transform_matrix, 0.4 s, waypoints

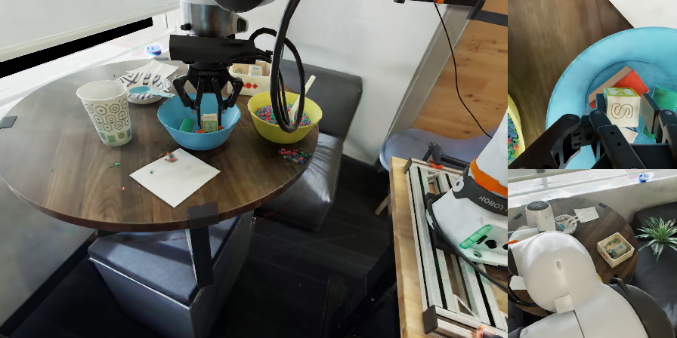R 588 90 57, -5 9 -99, 86 50 0, 38. Camera 342 534 359, 22 -73 -65, -93 -36 9
matrix: -0.500 0.864 -0.050 0.588 0.860 0.503 0.088 0.090 0.101 0.001 -0.995 0.057; gripper: 0.038

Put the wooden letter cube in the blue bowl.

matrix: -0.501 0.864 -0.049 0.589 0.860 0.503 0.089 0.088 0.101 0.003 -0.995 0.084
